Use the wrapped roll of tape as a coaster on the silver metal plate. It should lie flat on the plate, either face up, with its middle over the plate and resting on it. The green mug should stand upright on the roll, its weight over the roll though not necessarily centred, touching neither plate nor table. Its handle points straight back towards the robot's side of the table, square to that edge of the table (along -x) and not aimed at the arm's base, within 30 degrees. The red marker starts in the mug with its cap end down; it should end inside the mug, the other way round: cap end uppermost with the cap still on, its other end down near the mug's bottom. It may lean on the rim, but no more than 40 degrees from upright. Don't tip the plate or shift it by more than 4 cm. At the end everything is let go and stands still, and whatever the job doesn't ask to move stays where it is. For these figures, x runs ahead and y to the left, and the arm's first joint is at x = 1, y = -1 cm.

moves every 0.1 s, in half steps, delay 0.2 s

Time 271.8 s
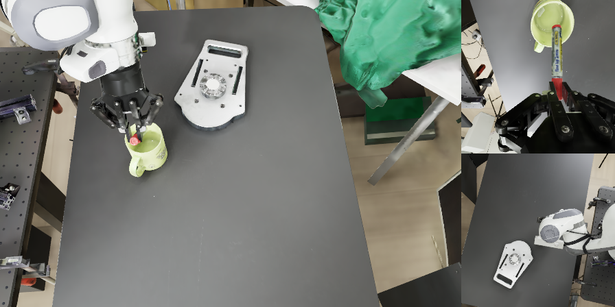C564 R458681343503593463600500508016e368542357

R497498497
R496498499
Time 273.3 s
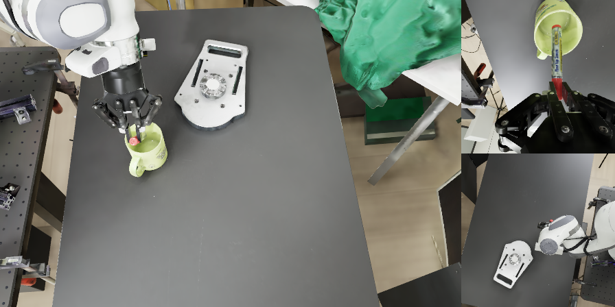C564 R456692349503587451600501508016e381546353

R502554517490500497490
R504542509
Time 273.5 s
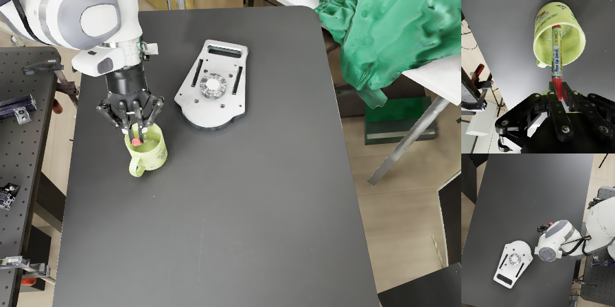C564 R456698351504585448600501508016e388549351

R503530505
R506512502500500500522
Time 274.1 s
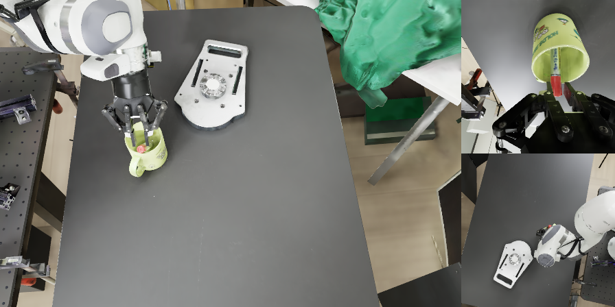C564 R456703352504585447600500508034e394552349

hold
hold
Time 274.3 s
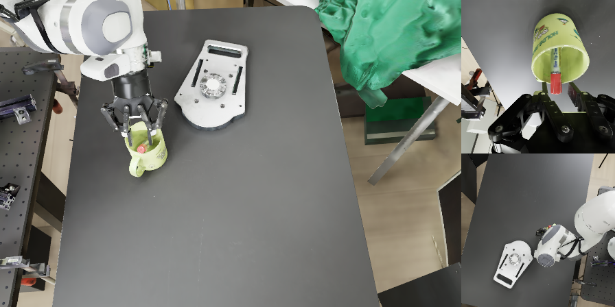C564 R456703352504585447600501508039e394552349

R500480508
R500458515
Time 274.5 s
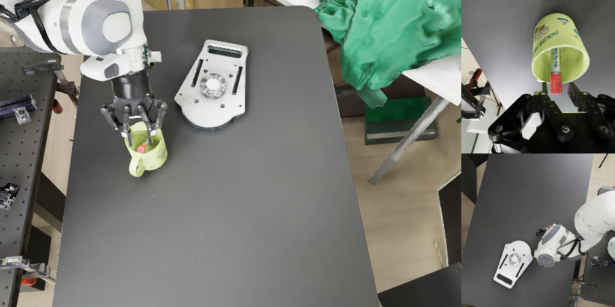C564 R456703352504585447600501508039e394552350

R506458526514480502489
R507476531526460505489
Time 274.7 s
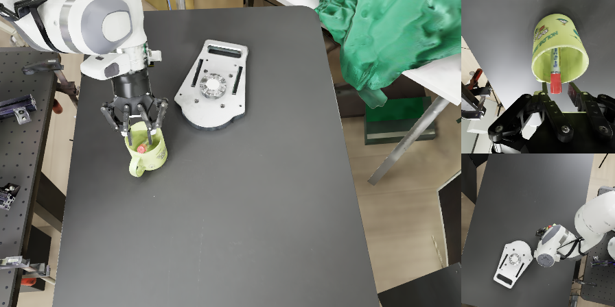C564 R457700353504585448600500508039e391550351

R506504524535454507492
R511512520534452511500
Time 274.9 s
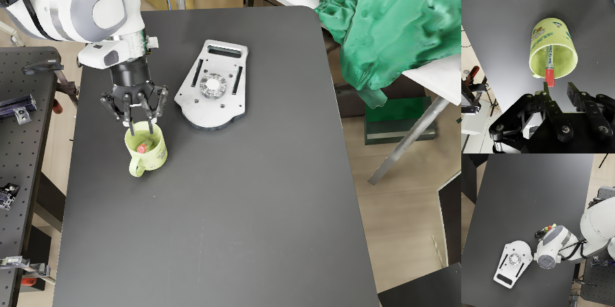C564 R458697358511591460596500527027e384547352

R514516526535450517500
R514514526532450519500
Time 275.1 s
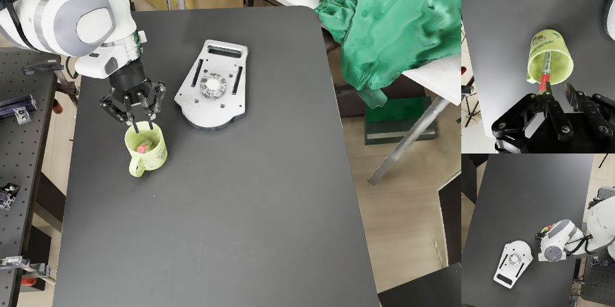C564 R459698360513594470591500541027e383547350

R514512526529452522500
R511510528527454522500
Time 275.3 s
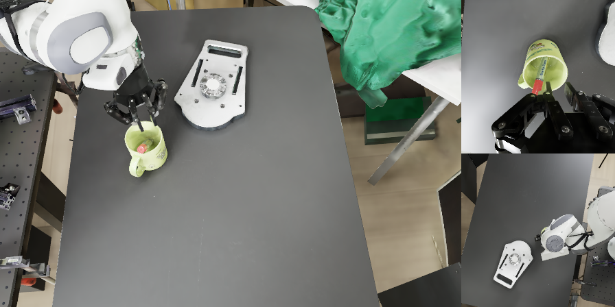C564 R461700363510599486580501560027e385548346

R509508521520466518500
R507506514513478514500
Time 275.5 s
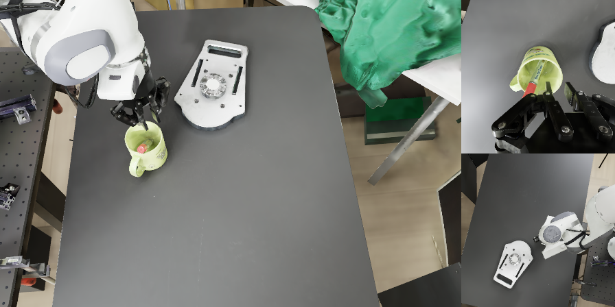C564 R462701365504600496570500572027e388549343

R502502507504490507500
R501498504
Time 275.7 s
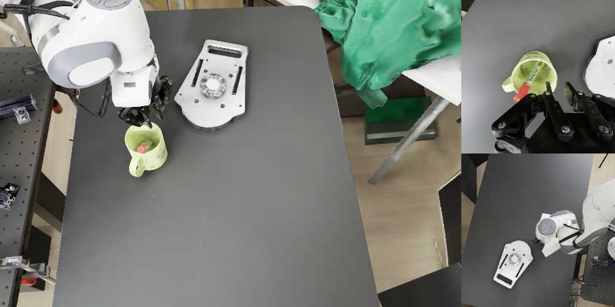C564 R462702366500600500565500576027e389551340

hold
hold
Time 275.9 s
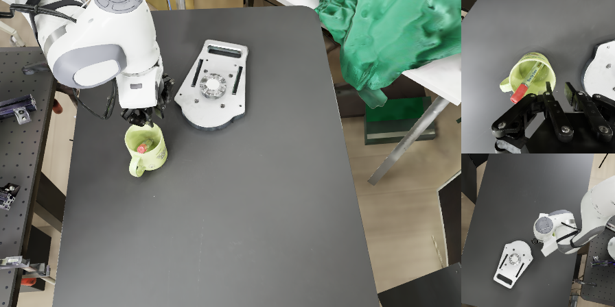C564 R463702367500600500565500576027e389551340

hold
hold
hold
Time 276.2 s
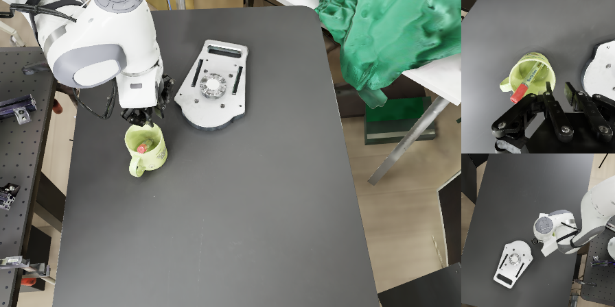C564 R463701367500600500565500576027e389551340

hold
hold
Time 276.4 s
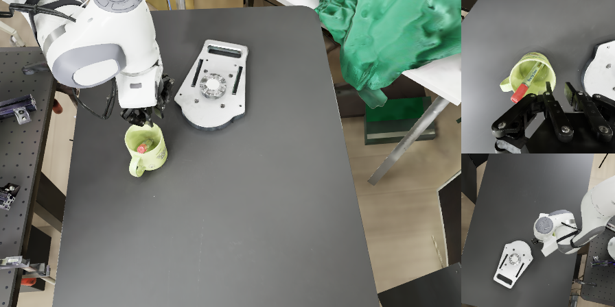C564 R462702367500600500564500576027e389551340

R500514500
R500530500
R502550501
R504556501
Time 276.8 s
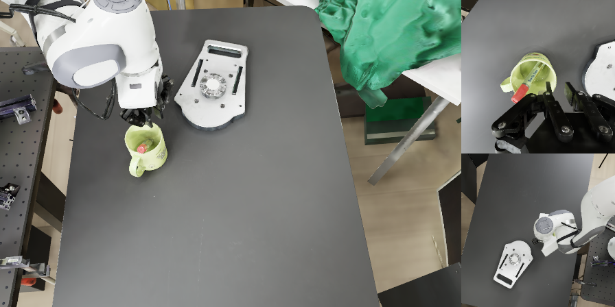C564 R462705367499600500564501576027e392553338

R506542500
R506528502
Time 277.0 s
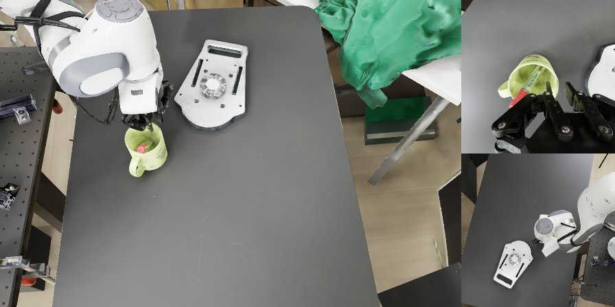C564 R462709366499600500564501576027e395555337

R504512499499500498473
R502510501501500498473
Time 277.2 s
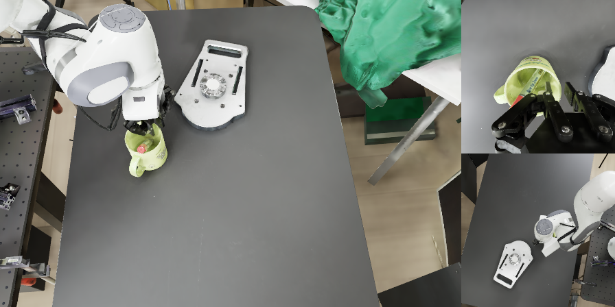C564 R462712366500600500564501576026e398557337

R502506501500500500476
R502504501500500500486
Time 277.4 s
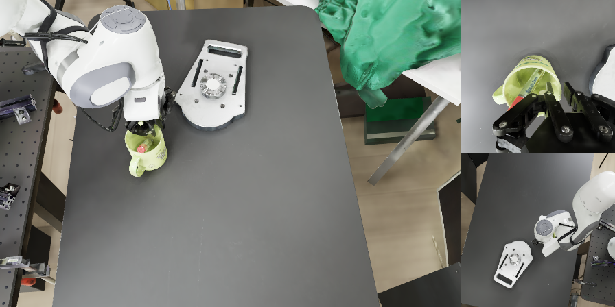C564 R462713366500600500564500576015e399557337

R502504501500500500495
R501504502500500500495
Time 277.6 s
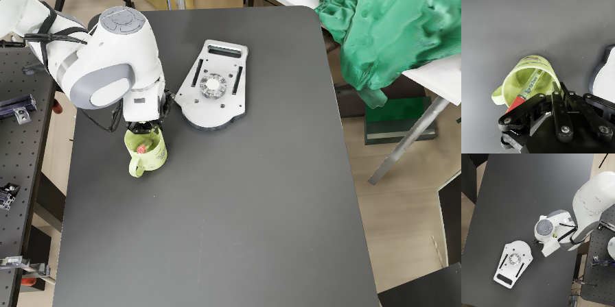C564 R462713366500600500564500576006e399557337

R501504502500500500495
hold
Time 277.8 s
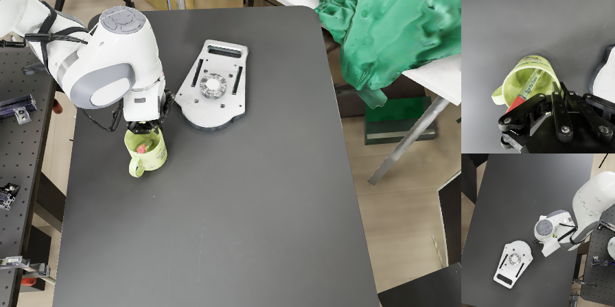C564 R462713366500600499564500576006e399557337

hold
hold
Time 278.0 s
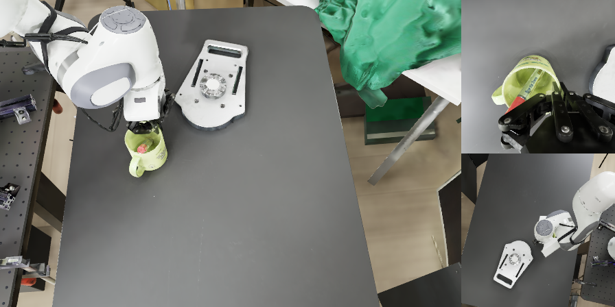C564 R462713367500600499564501576006e399557337

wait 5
R500486500
R500466500
R512436509500510500495
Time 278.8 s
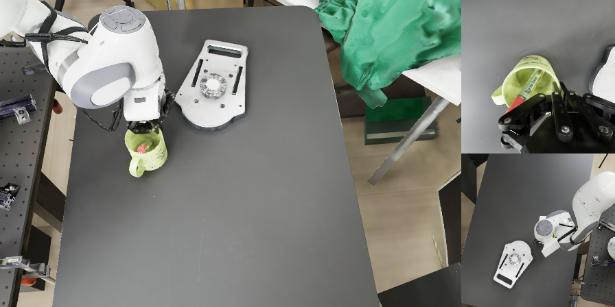C564 R462713367500600500565500576006e398557337

R522418518498520499495
R546444547499538502495
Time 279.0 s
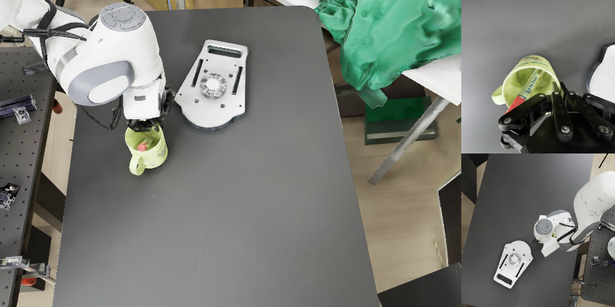C564 R464707367500600500567500574006e395554338

R565478560499552502495
R578500568499556502495
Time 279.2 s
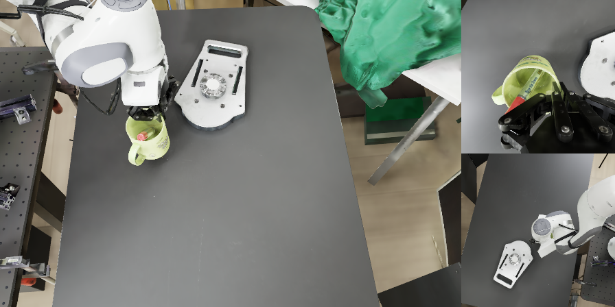C564 R468700371501600500576500564006e393553341

R579498562499556502495
R576488557498558501495
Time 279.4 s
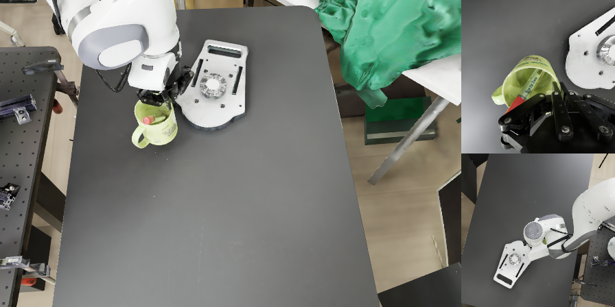C564 R477700380500600501591500542006e399556344

R575490563498558499495
R574494565498556499495
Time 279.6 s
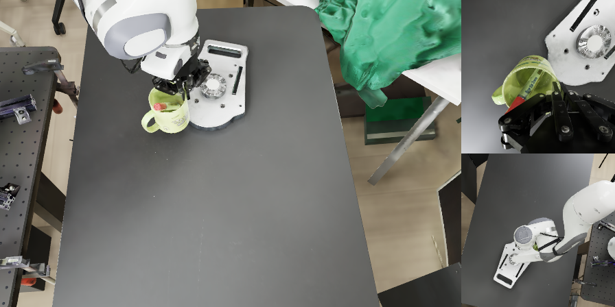C564 R483699385500600501597500526006e403558346

R575492563499556502495
R569490553499550502495
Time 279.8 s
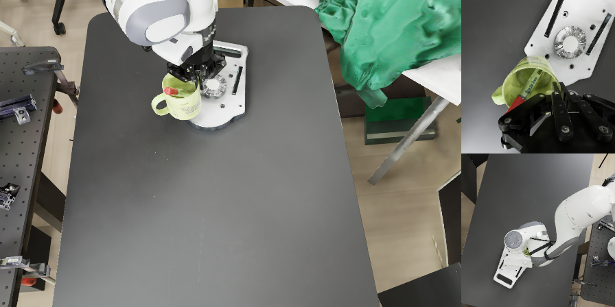C564 R493699393500600500600500500006e408563350

R560490547498542501495
R539494533498530499495
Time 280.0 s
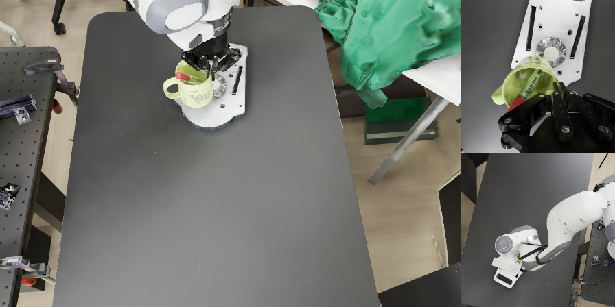C564 R500699399500600500598500482006e412567353

R527494524500520500495
R513492507500510500495
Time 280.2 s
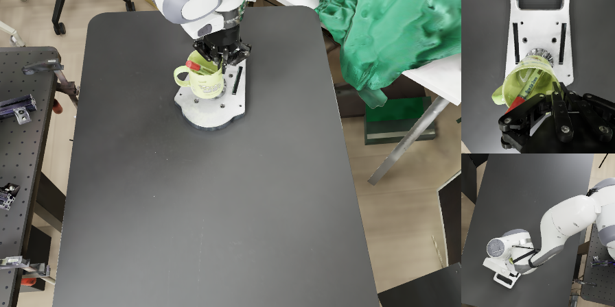C564 R503699402500600500596500472006e414569356

R504494501
R499494502
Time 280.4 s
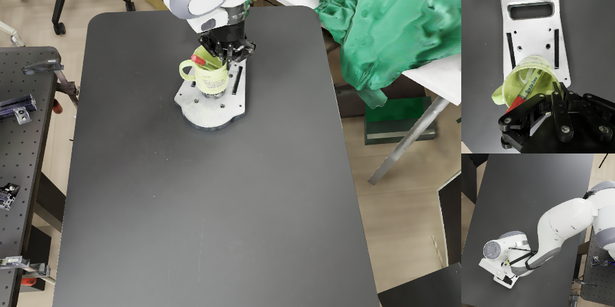C564 R504698402500600500595500470006e415570356

R499494502
R499494502
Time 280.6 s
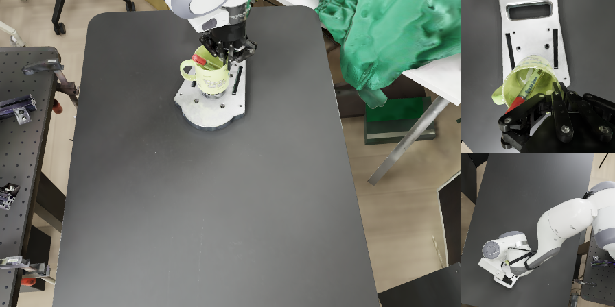C564 R504698402500600500595500470006e415570357

R499494502
R499494502
R500496500
hold
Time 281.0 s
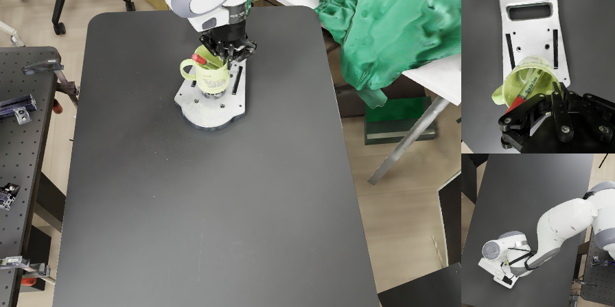C564 R504698403500600500595500469006e415569357

hold
hold
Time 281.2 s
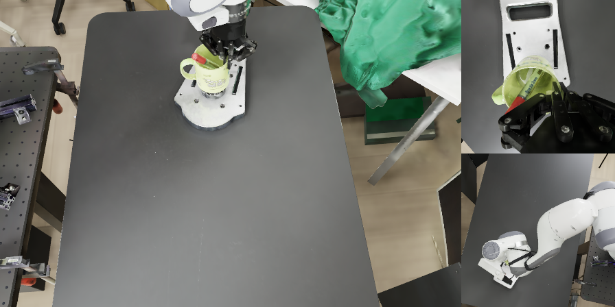C564 R504698403500600500595500469006e415570357

R500506500
R500512500
R500518500
R502516501
R504514501
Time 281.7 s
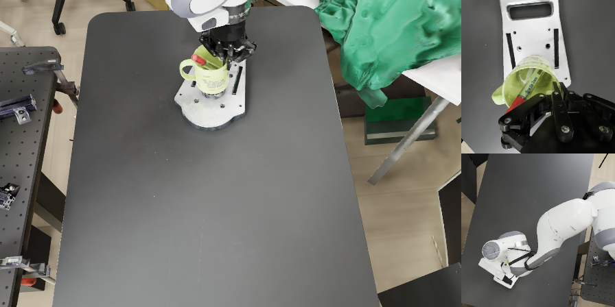C564 R504700403499600500595501469006e415570357

R504514501
R504512501
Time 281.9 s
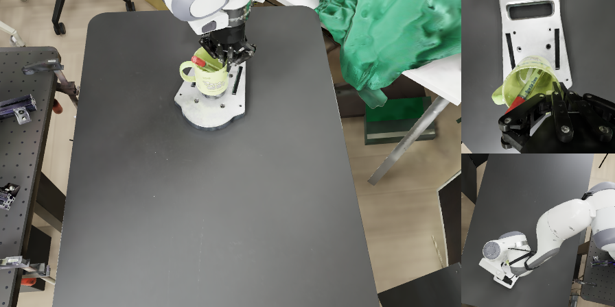C564 R504701402499600500595501469006e416571357

R502506501500500500522
R502502499500500500522
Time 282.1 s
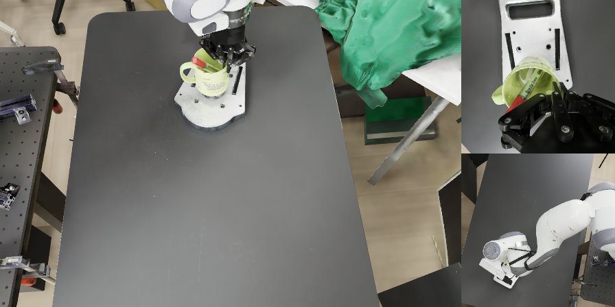C564 R504702403499600500595501470006e416571357

R502500501500500500520
R498504499500500500511
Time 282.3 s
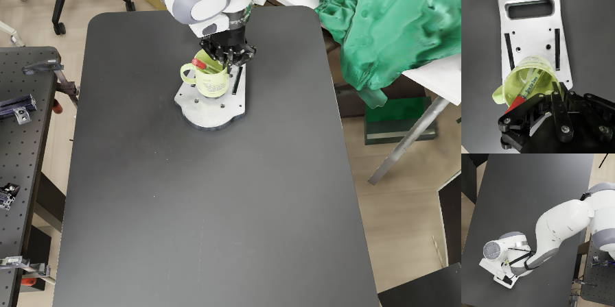C564 R504702403499600500595500469021e416571357

R498504501
hold
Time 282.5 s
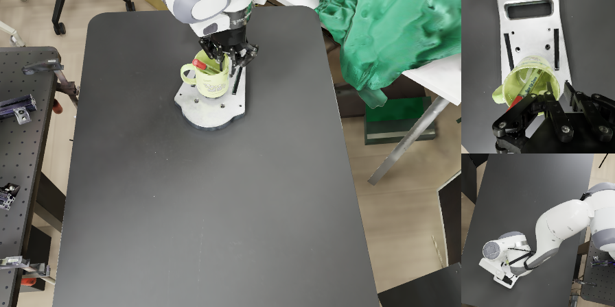C564 R504702403499600500595501470027e416571357

hold
hold
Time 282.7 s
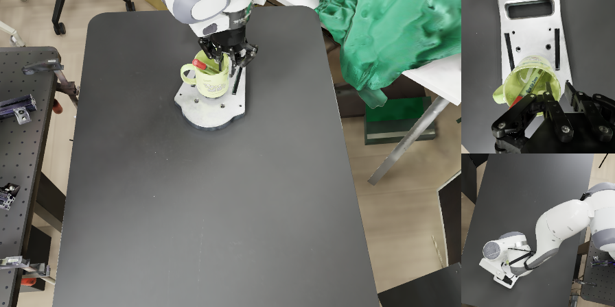C564 R504702403499600500595501470027e416572357

R502480501
R502458501
R499418498500500500540
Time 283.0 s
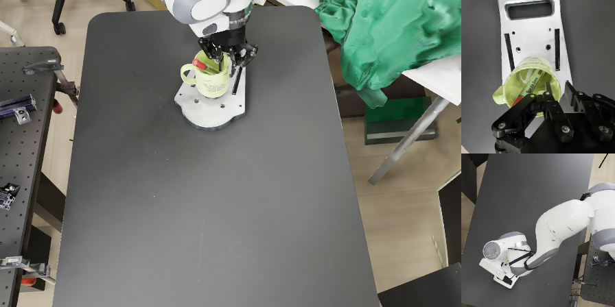C564 R504700403500600500595500469027e415570357

R494398498499500502540
R494392498501500502540
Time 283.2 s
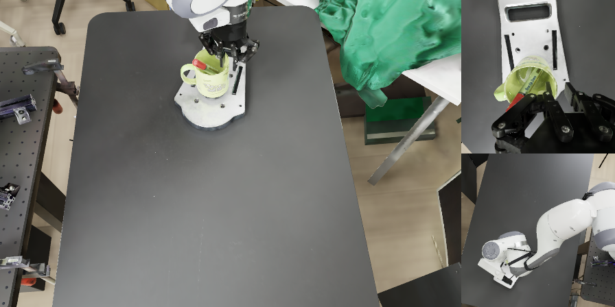C564 R505691403500600500595499469035e412566357

R494400500501498502540
R496428499501498502539
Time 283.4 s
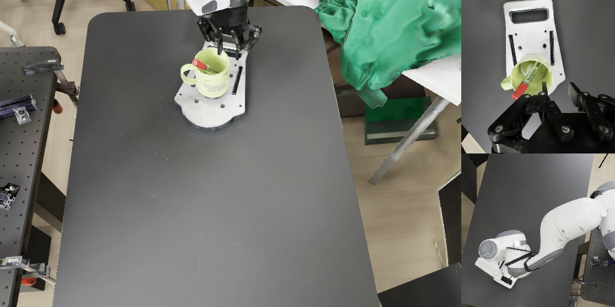C564 R505682403500600500595500469048e408563357

R496448499499500502531
R498480501500500500522
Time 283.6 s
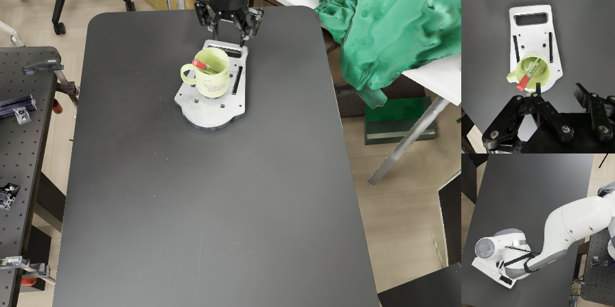C564 R504673403500600500595500470066e405560357

R498494499500500500513
hold
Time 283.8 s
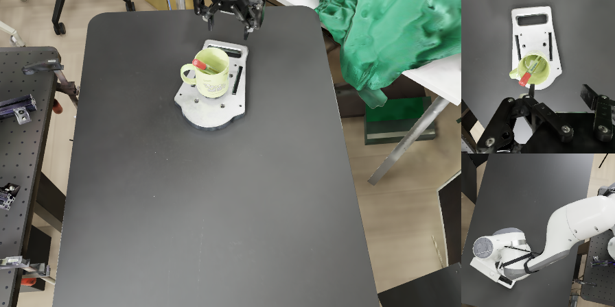C564 R504671403500600500595500470086e404559357

hold
hold
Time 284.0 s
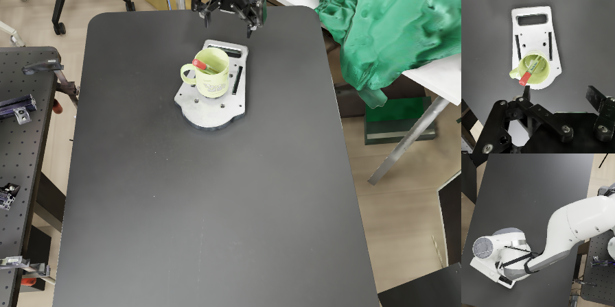C564 R504671403500600499595500470088e404559357

hold
hold
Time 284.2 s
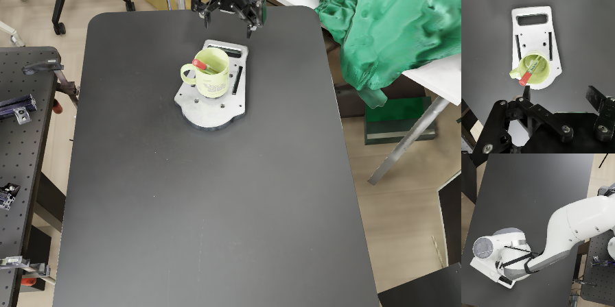C564 R504671403500600500595500470088e404559357

hold
hold
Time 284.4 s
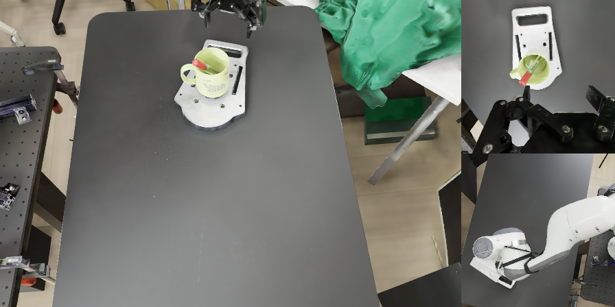C564 R504671403500600500595500470088e404559357

hold
hold
